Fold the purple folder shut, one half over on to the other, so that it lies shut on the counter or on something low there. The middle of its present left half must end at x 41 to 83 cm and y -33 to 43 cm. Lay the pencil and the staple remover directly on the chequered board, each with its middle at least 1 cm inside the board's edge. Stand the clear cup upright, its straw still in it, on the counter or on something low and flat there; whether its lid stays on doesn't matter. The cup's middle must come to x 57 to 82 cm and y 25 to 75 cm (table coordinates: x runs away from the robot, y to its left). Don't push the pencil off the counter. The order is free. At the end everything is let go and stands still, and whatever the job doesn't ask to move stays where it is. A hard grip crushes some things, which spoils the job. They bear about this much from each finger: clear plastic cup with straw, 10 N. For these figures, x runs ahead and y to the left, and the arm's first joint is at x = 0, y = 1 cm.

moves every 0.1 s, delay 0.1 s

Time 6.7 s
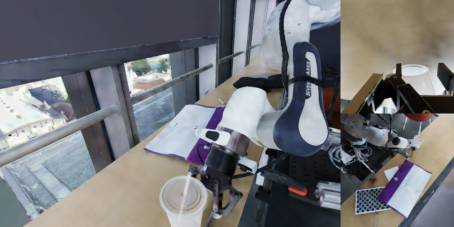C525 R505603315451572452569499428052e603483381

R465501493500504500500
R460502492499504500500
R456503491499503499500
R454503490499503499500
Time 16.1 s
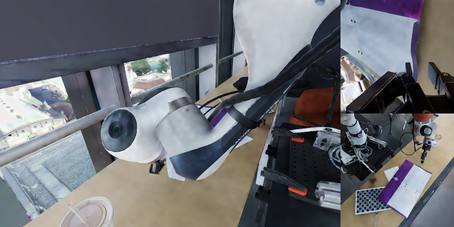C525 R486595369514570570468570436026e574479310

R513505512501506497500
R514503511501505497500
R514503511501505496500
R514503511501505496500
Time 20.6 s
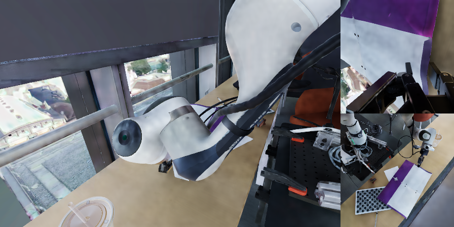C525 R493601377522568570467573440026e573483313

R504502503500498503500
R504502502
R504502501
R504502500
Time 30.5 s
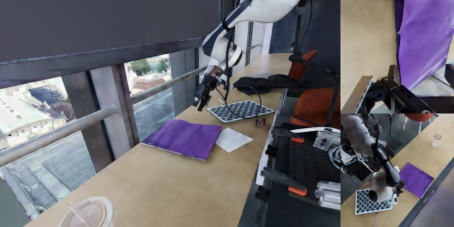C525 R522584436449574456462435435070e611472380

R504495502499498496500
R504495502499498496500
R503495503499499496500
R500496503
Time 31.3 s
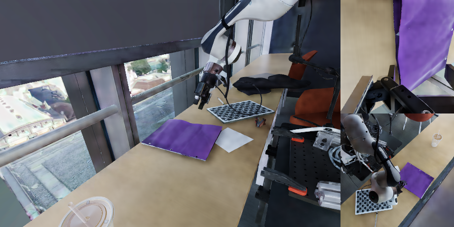C525 R523582437453575454460435435070e610472380

R500502500
R500502501
R500502500
R500502500
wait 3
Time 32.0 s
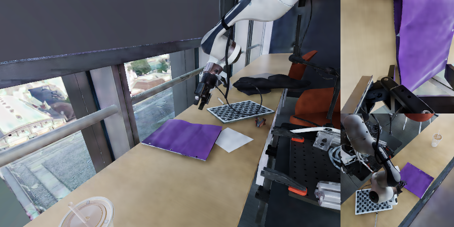C525 R523583437453575454460435435070e610472380

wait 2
R504497500500504499500
R509494499500508497500
R518490497500515493500
R525485494500520491500
R531482490500524489500
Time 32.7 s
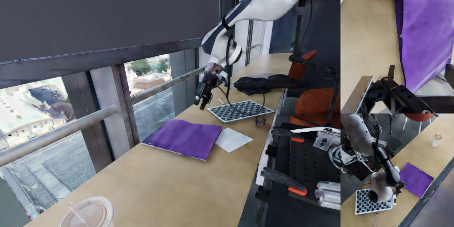C525 R525583438453577456453436439070e611470379

R535480486500526488500
R538482483501527488500
R540485481501527488500
R542489480501527487500
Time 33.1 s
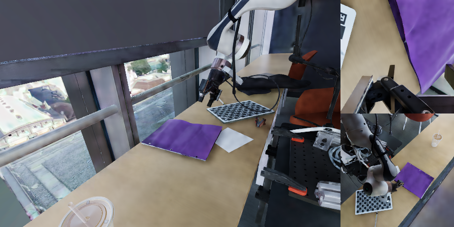C525 R533580438453582466433443453070e613460373

R543492479500527487500
R543494480500527488500
R544495480500527488500
R544495481501527488500
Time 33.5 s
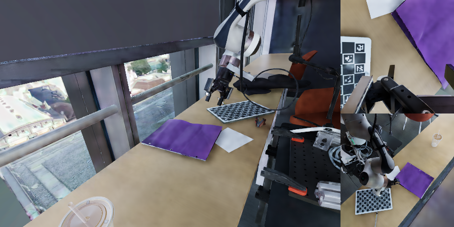C525 R543579436458587477417452472070e615451366

R544495481501527488500
R544495481501526487500
R545495481501526487500
R545495481501526487500
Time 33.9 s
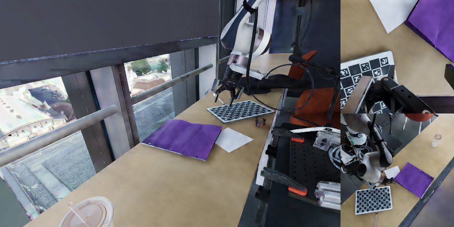C525 R554580433465593487406465498070e616445359

R545495481501526487500
R545495481501526488500
R544495482501525488500
R544495482501525488500
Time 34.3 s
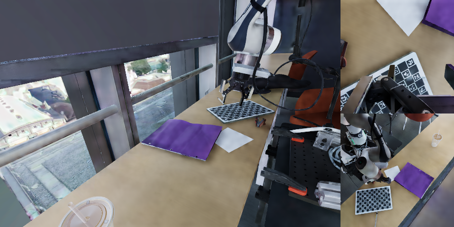C525 R564580431475596493405476520070e617442354

R543495482500525489500
R542495481501526489500
R541495481501526489500
R539498481501525489500
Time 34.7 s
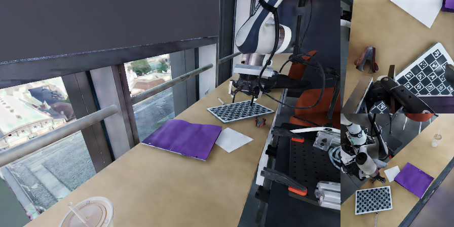C525 R577581429489599498412491546070e618439350

R536500481501525490500
R533506482501520493500
R530510483501514496500
R526511484501509498500
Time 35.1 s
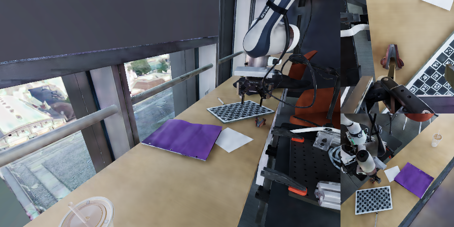C525 R585582427498600499422499563070e619438347

R523511486501506499500
R517508489501504499500
R513508490
R511508492
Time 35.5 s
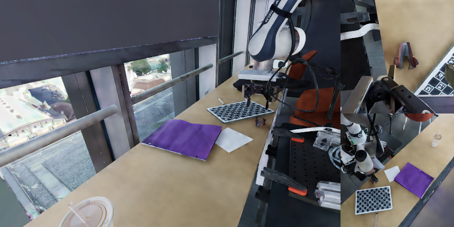C525 R591585425500600498426501567070e619438348

R510510493
R511511493
R510511493
R510511493
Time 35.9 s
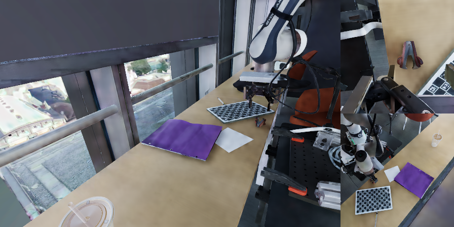C525 R592587424502600499426502568070e618438348

R507509493
R505507493
R504504493
R503503493501499503500
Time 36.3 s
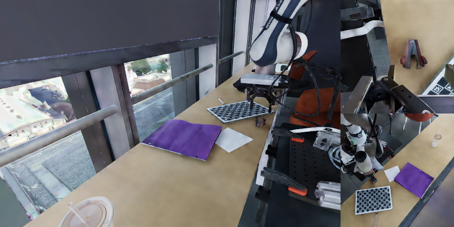C525 R594588424502600499427503569070e617439349

R503503493501499503500
R503502494
R502500495
R500497497
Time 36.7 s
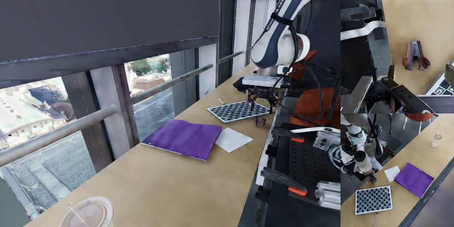C525 R595590423501600500427501568070e617439349

R499496498
R498495498
R499496499
R499498499
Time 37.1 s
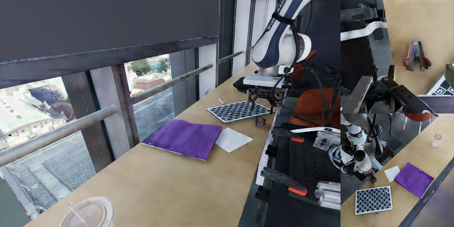C525 R594590423500600500427500568070e618439349

hold
hold
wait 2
R500511502500499499500
R500521504500498499500
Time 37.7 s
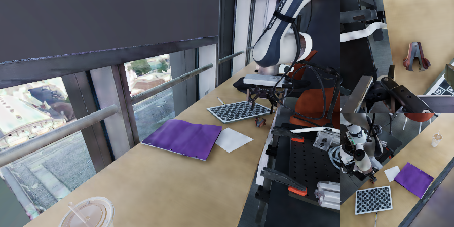C525 R594589422499600500427500568070e619438349

R501521505
R502526506
R501527508
R499527508
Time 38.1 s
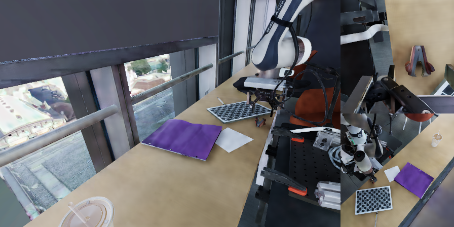C525 R594593421499600499426500567070e617440351

R499525510
R498519510
R498517511
R498516510
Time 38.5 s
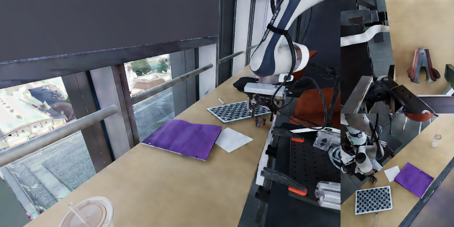C525 R595598421499600499426500567070e615442353

R498516510
R498517509
R499518509
R498515509
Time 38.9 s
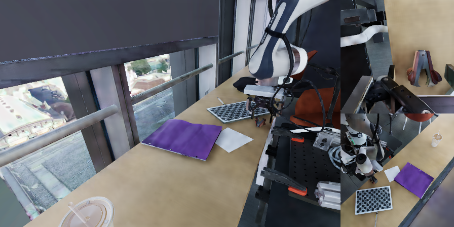C525 R595600421499600499426500567070e614444355

R498513509
R498510509
R498509509
R498508509
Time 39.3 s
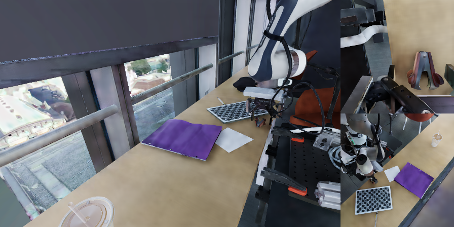C525 R595602421499600499426500567070e613445356

R499508509
R499507508
R499506505
R500504503
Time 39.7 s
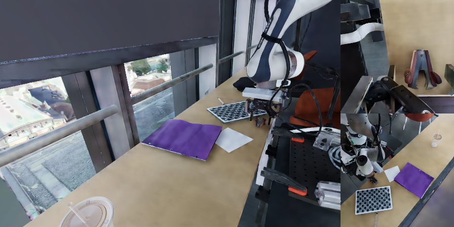C525 R594603423500600500426500567070e612446357

hold
hold
R500497499
R500497499
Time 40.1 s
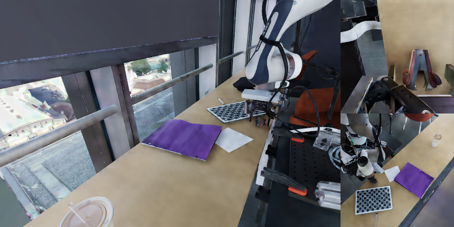C525 R594604424500600500425500567070e610448358

R500497499
R500497499
R500497499
R500497499
R500497499
R500497499
R500497499
R500498498
R501499498
R502500497
R502500497
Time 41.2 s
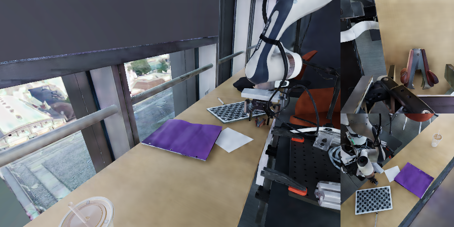C525 R594604424500600500425500567070e611447357

R502500497
R501500498
hold
hold
R500500499500499500469
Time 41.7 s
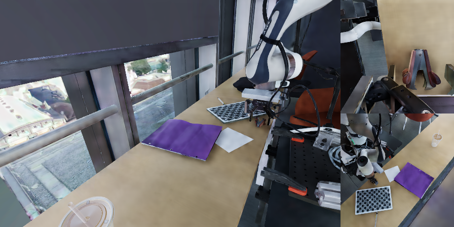C525 R594604423500600500426500567070e611447357

R500500499500499500469
R500500500500499500472
R500500500500500500482
R500500500500500500492
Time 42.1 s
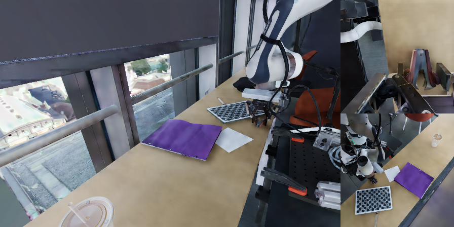C525 R594604423500600500425500566043e611447357

hold
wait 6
R500492500
R500483500
R500470500
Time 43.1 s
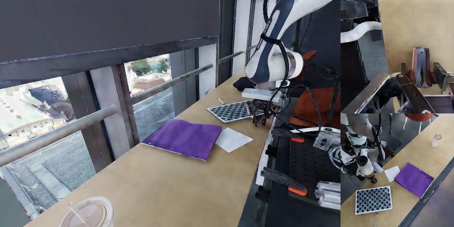C525 R594603423500600500425500566039e612446357

R499460499
R498460496
R497464494
R498475493
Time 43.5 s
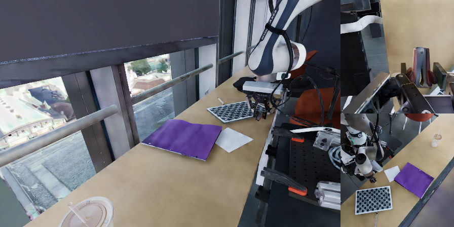C525 R595595425500600501424499565039e615442353

R499486493
R500493494
R500496495
R499497497
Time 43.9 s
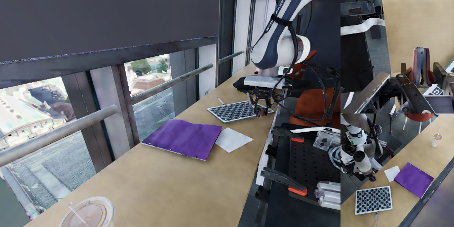C525 R595591424499600501424499565039e618439350

R499496498
R498496498
R498497499
R499498500
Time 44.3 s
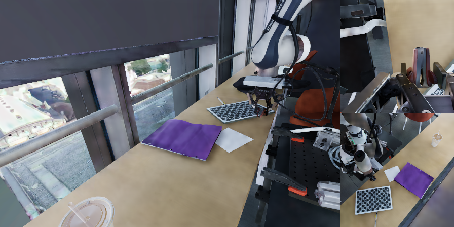C525 R594590423500600500425500566039e618439350

hold
hold
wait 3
R499500507500496500500
R498500513500492500500
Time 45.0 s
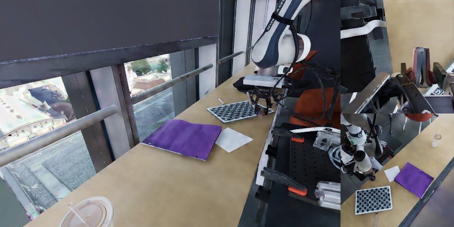C525 R594590423500600500425500566039e618439349

R497499523500485500500
R496499532500480500500
R496501539499476500500
R496504543499475500500
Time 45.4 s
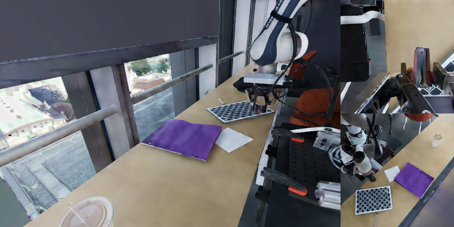C525 R594588428500600500417500556039e619439351

R495508544499474500500
R494511544500473499500
R493516540500473499500
R493519536500473499500
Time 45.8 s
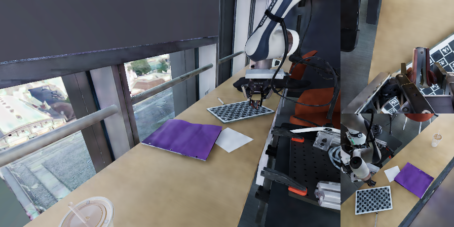C525 R594586438499600500406499534039e619442356

R493527530499479499500
R494532525499485499500
R494533520499490499500
R494532517499493500500
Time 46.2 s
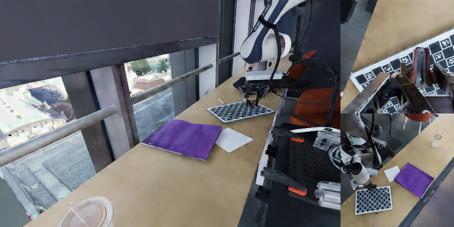C525 R593590445500600500401500517039e617446361

R494527514500495500500
R494524512500496501500
R494522510500497501500
R494521509
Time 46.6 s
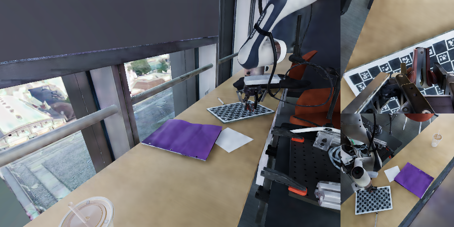C525 R593595447502600499401502513039e615450365

R494521508
R494522508
R494520508
R494518508501499503500
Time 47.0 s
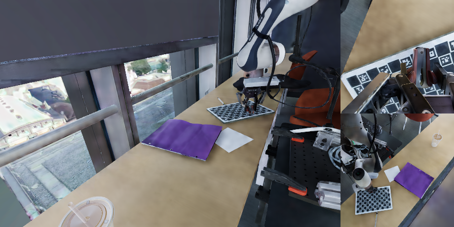C525 R593598447502600498401503512039e614452366

R494515509502499503500
R494513509502499503500
R494512509502499502500
R493512509502498502500
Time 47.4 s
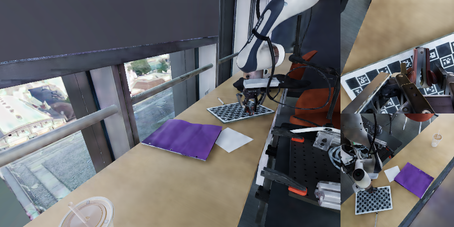C525 R593599447502600498401502513039e614453367

R495512507
R497509505
R499505503
R499501502
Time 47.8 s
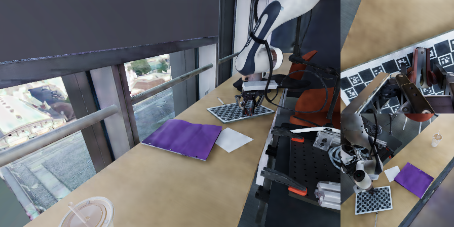C525 R592601449500600499401500511039e613455369

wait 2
R500499498
R501499498
R501499498
R501499498
R501499498
R501499498
R501499498
R501499498
R501499498
R501499498
R501499498
R501499498
R501499498
R501499498
R501499498500501500529
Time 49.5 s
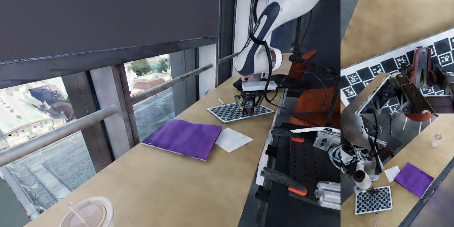C525 R591602450500600499401500511039e613455369

R501499498500501500529
R500499499500501500527
R499498500500500500517
R499497501500500501507
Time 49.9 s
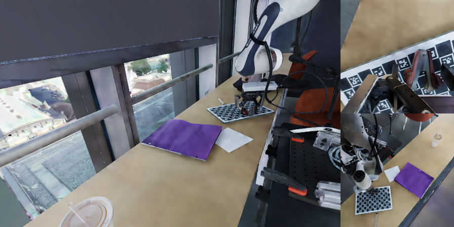C525 R592602449500600499401501511065e613455369

R499497501
R499498501
hold
hold
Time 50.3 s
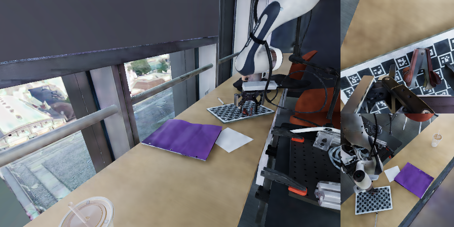C525 R591601449500600499401500511068e613455369

hold
hold
hold
R499488500501499500500
R499475500502498500500
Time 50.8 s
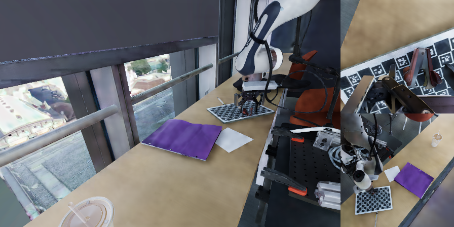C525 R592601450500600499401500511068e613455369

R496459510505497499500
R494446519506495499500
R491455529506495498500
R489468535505496498500
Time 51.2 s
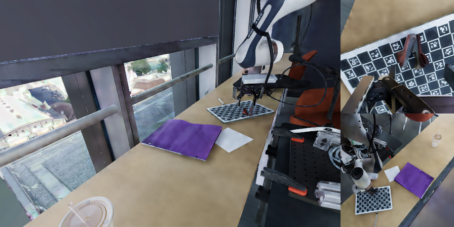C525 R589591454498600504400497508068e615451366

R488483541504497497500
R487496547504497496500
R486504552504496495500
R486510555504496495500
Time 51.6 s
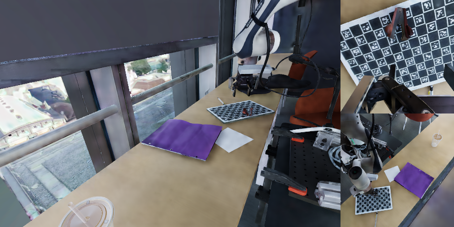C525 R585582463496599510400495505068e616450365

R485512557503496495500
R484513558503496495500
R482512558503496496500
R481512559504496496500
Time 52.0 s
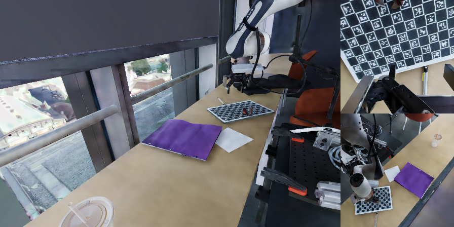C525 R581582477497599514400496502068e613457371

R480512558504495496500
R480513557504495496500
R484513543503496496500
R486520536502497496500
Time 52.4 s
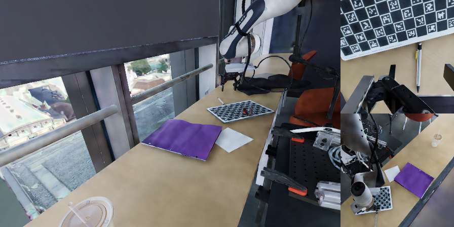C525 R577582490497598518400497499068e611466377

R488526530502497496500
R488528527501497497500
R489527524501497497500
R491525522501498497500
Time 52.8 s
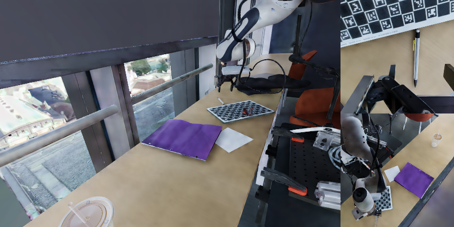C525 R574587498497598519400497498068e610475382

R492519517501498497500
R493517512501498497500
R493516508500498497500
R493517506500498497500
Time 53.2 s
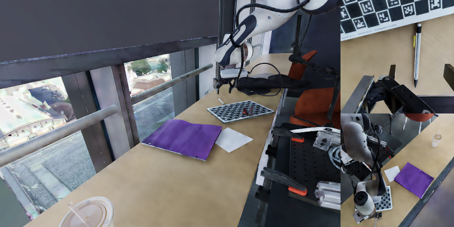C525 R574590501497598520400497497068e610479384

R494518506500498497500
R495519506500499497500
R495518506500499497500
R495515505500499497500
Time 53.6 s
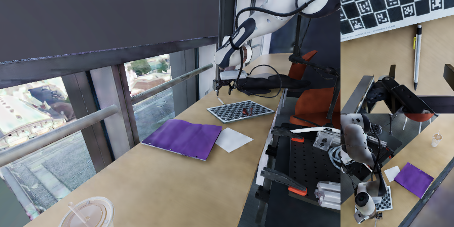C525 R574593501497598520400498497068e610481384

R495512505
R495510505
R495508505
R495508504
